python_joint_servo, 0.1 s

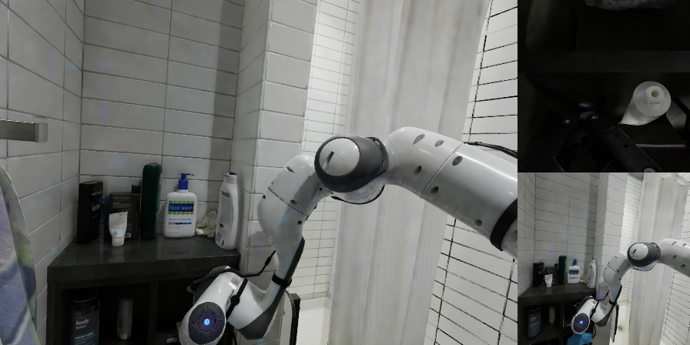R joints 14 65 19 -92 -119 137 139, 642 291 17, 71 -17 -69, 23 97 0, 63. Camera -16 533 585, 84 -54 -9, -53 -84 9
arm.servo_j([0.241, 1.126, 0.329, -1.610, -2.073, 2.386, 2.428])
arm.gripper.move(0.063)

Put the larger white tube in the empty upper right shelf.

arm.servo_j([0.239, 1.116, 0.327, -1.622, -2.071, 2.386, 2.429])
arm.gripper.move(0.062)
